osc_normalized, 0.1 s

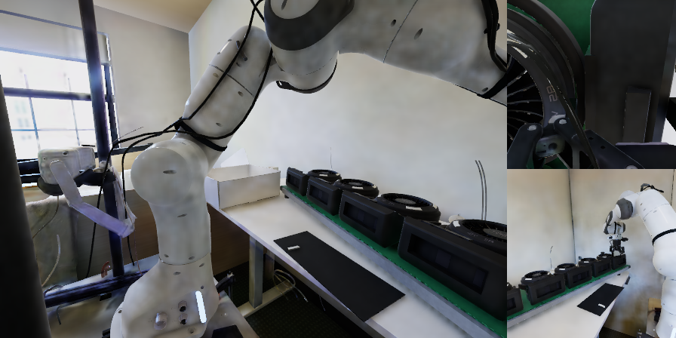R 452 -528 147, 1 0 -100, -97 23 -1, 86. Camera -75 -438 381, 48 85 -20, 87 -49 1

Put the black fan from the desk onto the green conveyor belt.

[-0.070, 0.079, 0.088, 0.000, 0.000, 0.000, -0.93]
